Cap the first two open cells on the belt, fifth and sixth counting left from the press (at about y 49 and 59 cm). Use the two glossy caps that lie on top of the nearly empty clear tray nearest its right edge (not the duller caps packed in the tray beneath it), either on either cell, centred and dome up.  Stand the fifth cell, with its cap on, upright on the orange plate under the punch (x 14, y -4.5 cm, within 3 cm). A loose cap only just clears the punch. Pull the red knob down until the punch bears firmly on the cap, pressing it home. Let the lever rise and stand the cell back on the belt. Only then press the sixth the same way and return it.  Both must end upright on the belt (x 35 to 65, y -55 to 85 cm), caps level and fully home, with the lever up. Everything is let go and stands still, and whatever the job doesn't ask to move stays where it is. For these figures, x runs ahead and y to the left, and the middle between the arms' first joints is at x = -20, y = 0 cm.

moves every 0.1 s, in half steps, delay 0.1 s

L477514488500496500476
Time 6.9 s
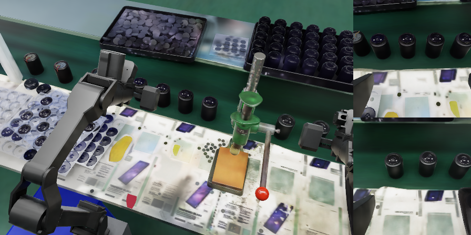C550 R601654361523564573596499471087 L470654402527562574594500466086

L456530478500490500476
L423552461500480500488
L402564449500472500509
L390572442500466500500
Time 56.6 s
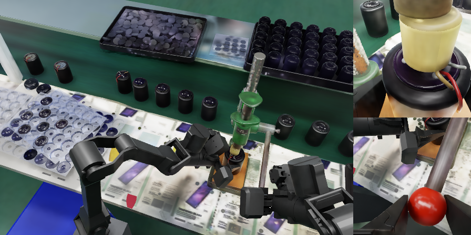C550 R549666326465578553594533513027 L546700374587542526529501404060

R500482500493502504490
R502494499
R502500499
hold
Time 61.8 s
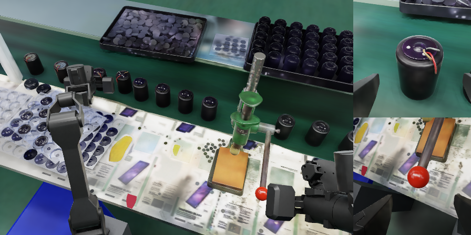C550 R556648316465578552593535509055 L414704467498542591600500502075

L501480468
L501494489
hold
hold
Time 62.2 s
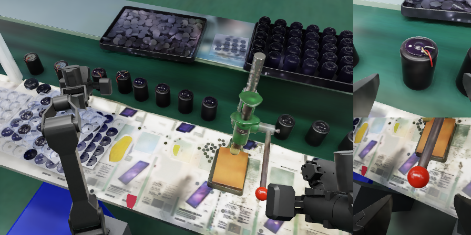C550 R556648316465578552593535509055 L414700461498542591600500502075

hold
hold
hold
hold
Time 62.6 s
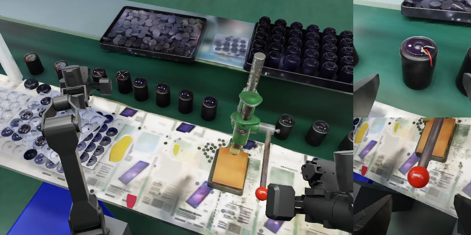C550 R556648316465578552593535509055 L414700461498542591600500502075

hold
hold
hold
hold
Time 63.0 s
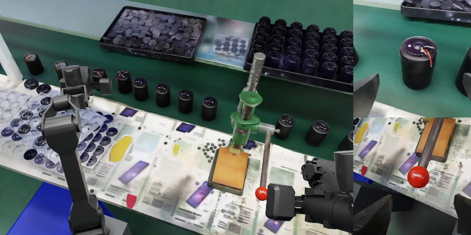C550 R556648316465578552593535509055 L414700461498542591600500502075

hold
hold
hold
hold
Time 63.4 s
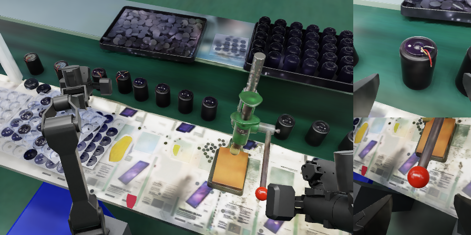C550 R556648316465578552593535509055 L414700461498542591600500502075

done
